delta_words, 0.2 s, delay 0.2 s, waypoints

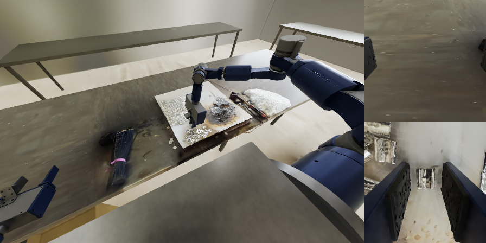R 65 554 448, -1 100 0, -37 0 93, 25. L -529 459 124, -40 36 85, 91 1 42, 86. Base. Head -25 50. Camera 594, 0 76 64, 100 0 0

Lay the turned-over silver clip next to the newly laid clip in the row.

R right 0 tipaway 0 close 16 L right 0 tipaway 0 B500500499 E500499
